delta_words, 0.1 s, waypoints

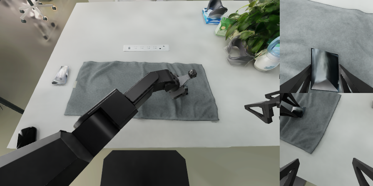R 414 395 187, -24 82 52, 91 0 42, 99. L 202 536 317, 61 78 16, 27 -2 -96, 50. Base. Camera 557, -1 87 49, 100 1 0

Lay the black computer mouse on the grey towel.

R right 0 tipaway 0 L right 2 down 1 away 2 tipright 1 close 7 B500500500
